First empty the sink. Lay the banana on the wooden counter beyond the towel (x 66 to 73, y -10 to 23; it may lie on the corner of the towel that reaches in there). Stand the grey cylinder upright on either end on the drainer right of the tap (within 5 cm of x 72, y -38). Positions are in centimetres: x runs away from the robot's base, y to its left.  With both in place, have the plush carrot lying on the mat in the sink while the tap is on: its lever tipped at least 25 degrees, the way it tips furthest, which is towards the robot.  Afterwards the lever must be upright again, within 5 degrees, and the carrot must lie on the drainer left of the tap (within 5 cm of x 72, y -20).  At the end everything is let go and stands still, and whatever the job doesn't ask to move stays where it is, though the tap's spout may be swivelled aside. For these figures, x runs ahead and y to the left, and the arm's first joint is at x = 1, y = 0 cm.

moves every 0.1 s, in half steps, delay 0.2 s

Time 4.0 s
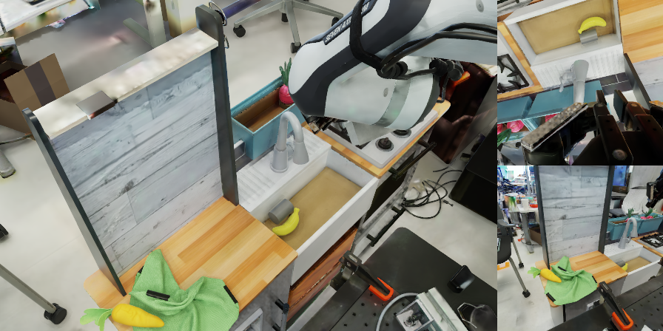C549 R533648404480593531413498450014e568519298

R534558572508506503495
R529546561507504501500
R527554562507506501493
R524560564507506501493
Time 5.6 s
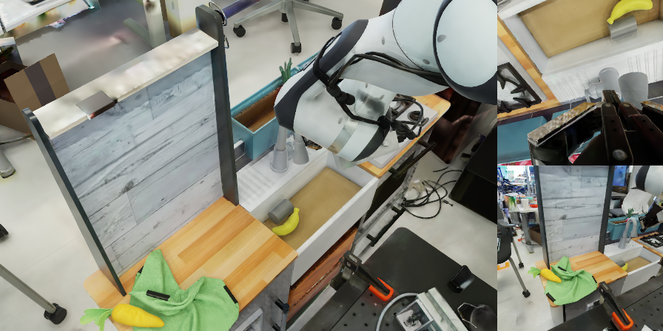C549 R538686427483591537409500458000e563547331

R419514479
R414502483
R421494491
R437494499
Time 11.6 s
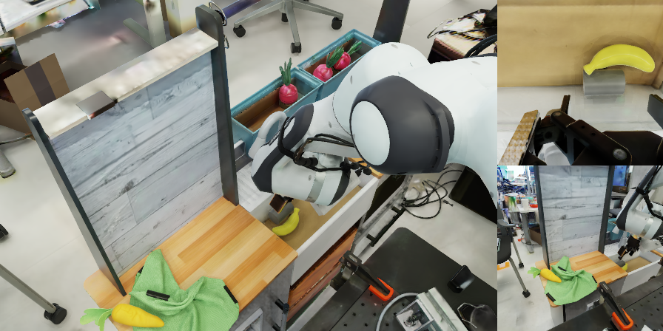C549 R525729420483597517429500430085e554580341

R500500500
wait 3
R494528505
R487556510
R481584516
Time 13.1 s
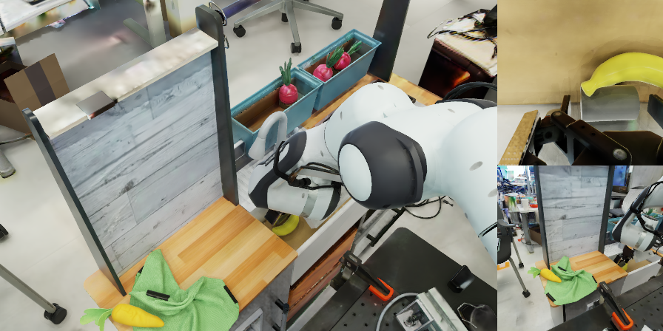C549 R522746421481597516430498429085e554597342

R495500504
hold
hold
R500502500500502496460
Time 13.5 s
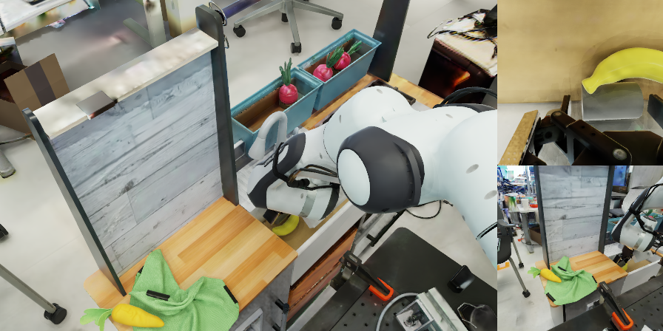C549 R521746422481597517430498429085e553599342

R502502499501500497460
R503500501501500497460
R503500501500500500460
R503498501500500500460
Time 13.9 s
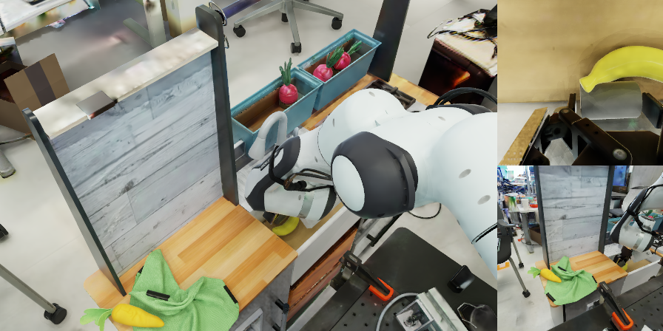C549 R521747422483597517429500430069e552599341

R503500501500500500460
R502500499500500500460
R502500499500500500460
hold
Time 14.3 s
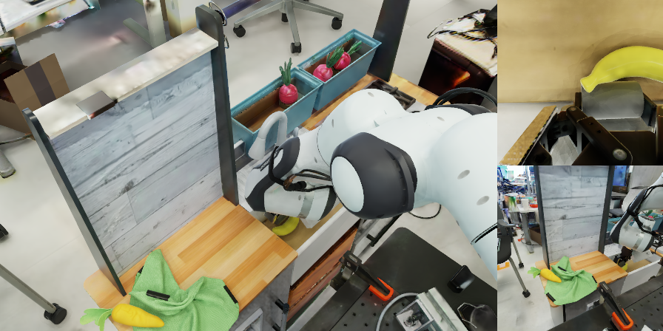C549 R521747422483597517429500430062e552599341

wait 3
R505454496
R509410491
R514366487
R517332479
R515358475
R505358454
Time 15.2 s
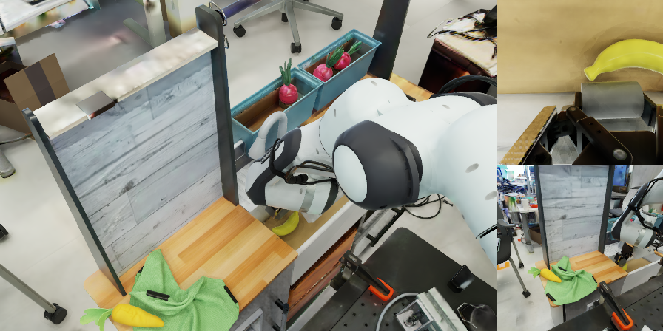C549 R522740424483597518429501430062e552593341

R494364432495498498490
R474390413490498494490
R457416396489498490490
R451440386485500487490
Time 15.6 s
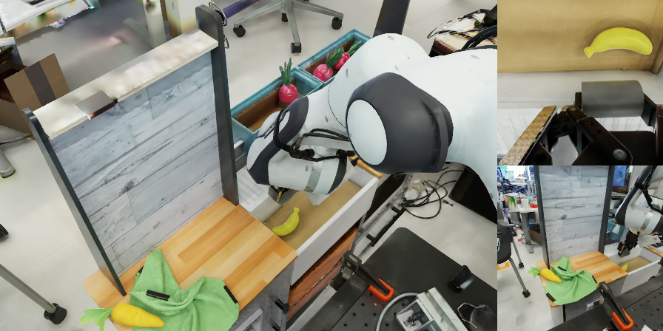C549 R522722422483597517429500430062e552576339

R446460386486500484490
R450470391486500484490
R456474402487500486490
R472476427491500491490
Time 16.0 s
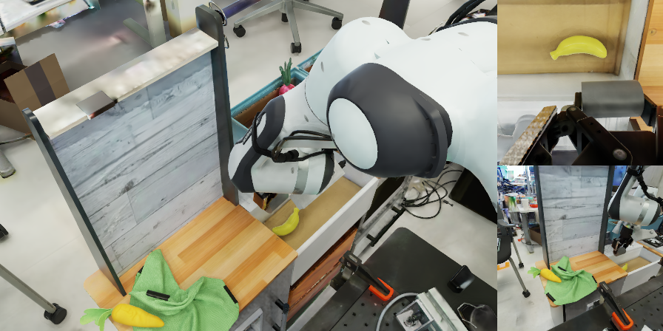C549 R513715409489599511429500429062e544566332

R481488441492500493490
R488500452493502494490
R491506458494502496490
R489510463496500495490
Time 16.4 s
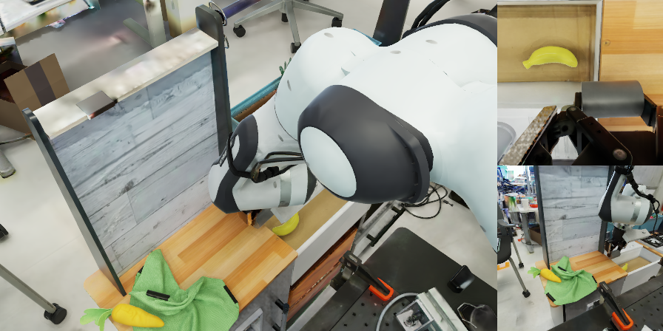C549 R507716399494600507429500429062e536564326

R490512469
R490512474
R492512477496500497490
R491508482
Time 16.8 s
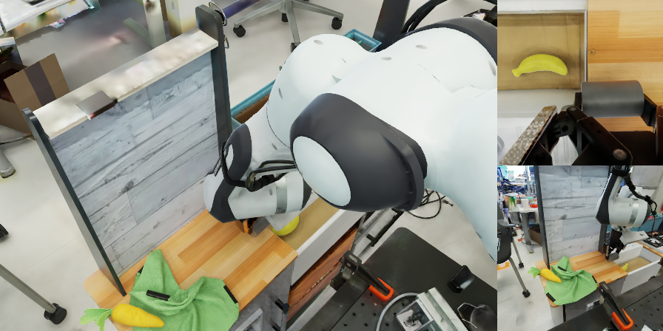C549 R505718394495600505429500430062e534564325

R494510487
R494512492
R496512495
R495508498
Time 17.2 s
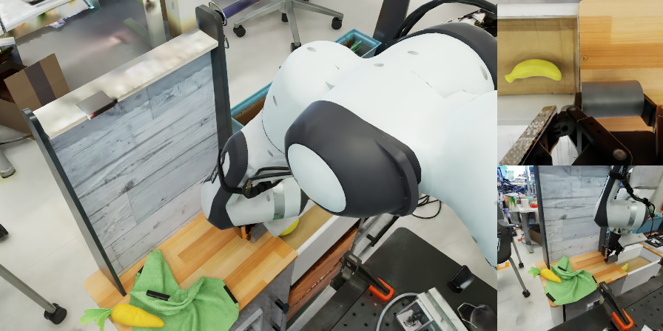C549 R504720392496600504429500430062e533566324

R491504500
R490500502
R490498502
R491498500
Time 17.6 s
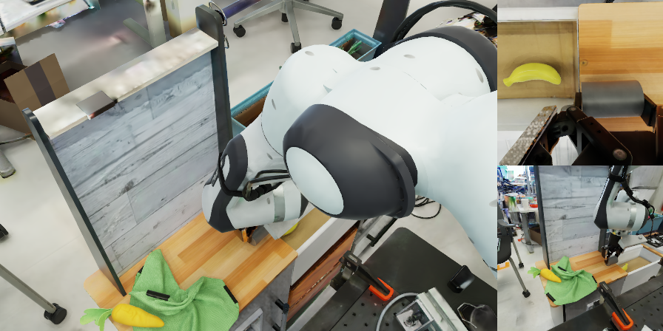C549 R505721391497600503429500430062e533566324

R495498498
hold
hold
hold
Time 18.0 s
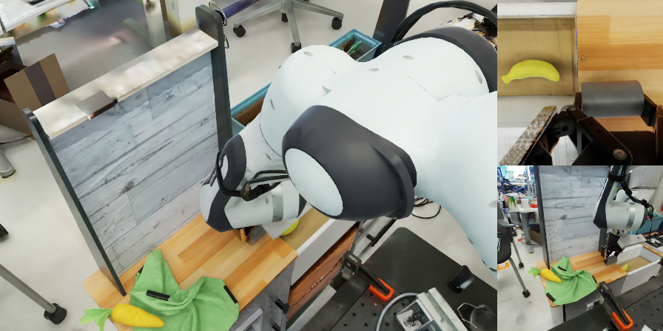C549 R504721391496600504429500430062e533567324

hold
hold
R502500499500500500517
R502500499500500500517
R502500499500500500517
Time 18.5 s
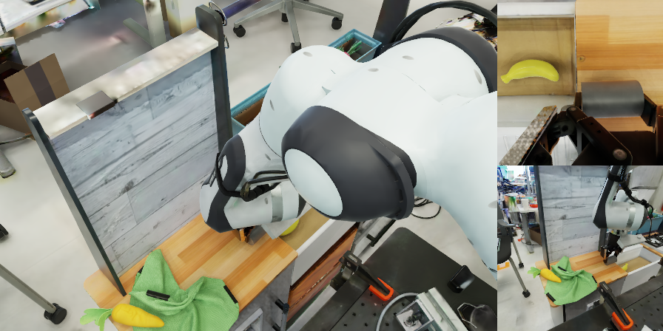C549 R504721391496600504429500430062e532567324

R502500499500500500512
hold
hold
hold
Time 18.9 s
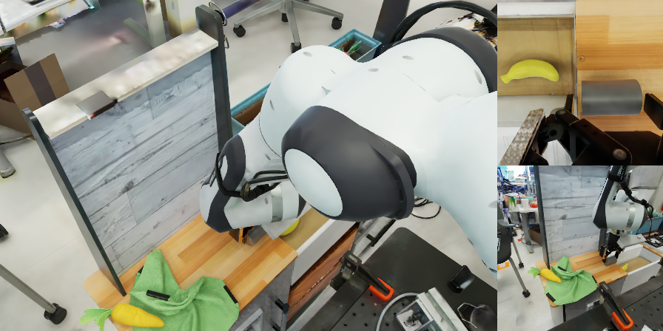C549 R504721391496600504429500430079e532566324

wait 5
R505460502498502501500
R508418503497506499500
R510418502488518499500
R506428495479532501500
R504450489472540502500
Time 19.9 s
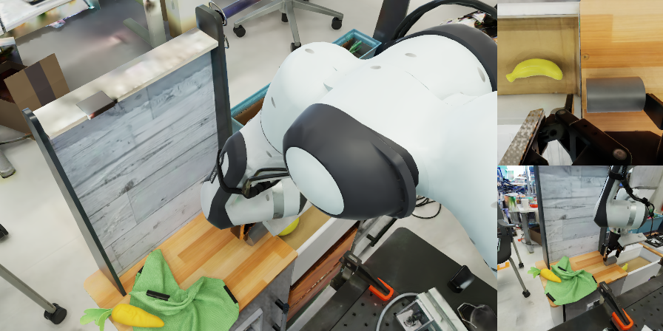C549 R505718393497600503428500431079e533565324

R502472490471544500500
R499486498470546501500
R495492504470548503500
R494496510470550503494
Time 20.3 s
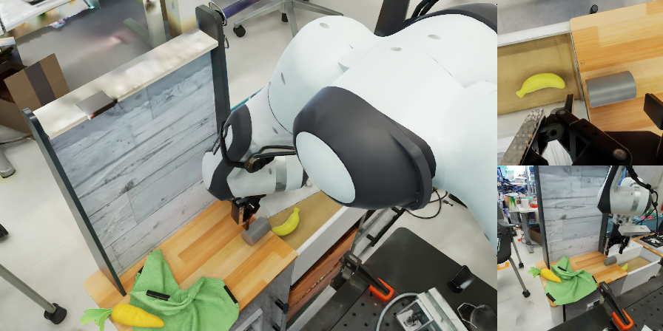C549 R507711392497600492416493446079e535560323

R493502514470550503494
R494508516470550503494
R492510517470548503500
R491510518470548503500
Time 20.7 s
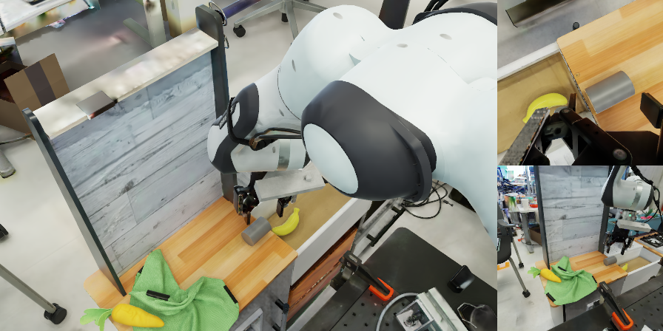C549 R508709391494597479406487469073e537562326

R491510518470548503500
R489508519470550503500
R489508519470550503500
R488508517471550505500
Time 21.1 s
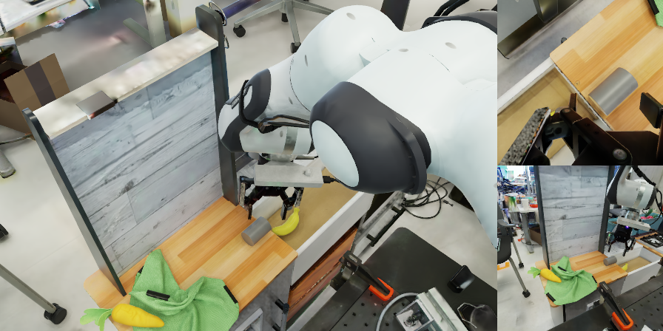C549 R509710392487594467401485495072e541566330

R488506517469548506500
R485506516469548506495
R485504516469550506495
R484504517469550506494
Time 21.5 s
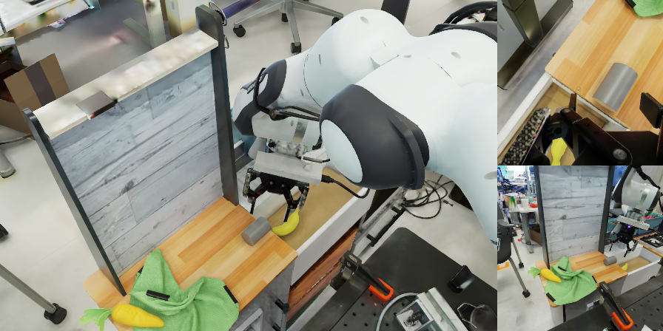C549 R511710394478588459403486521071e544571334

R484504517469550506500
R484504517469550506500
R484502517469550506500
R484502517469550506500
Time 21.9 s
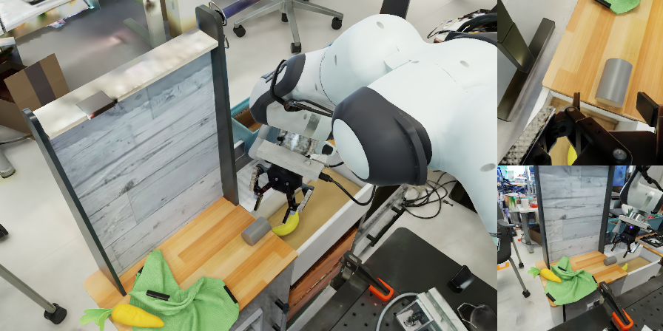C549 R511711395468582453411491545065e549576338

R485500516468550506500
R484498514476536505500
R484498512485522505500
R480496509492510506500
